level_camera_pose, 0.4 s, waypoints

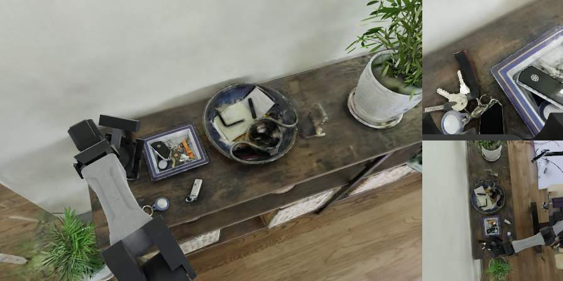R -226 738 336, 12 82 56, 98 1 -21, 47. Camera 757, 0 87 50, 100 0 0
R444685334512582556598501479047

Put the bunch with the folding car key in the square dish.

R443685334511582557598501479000
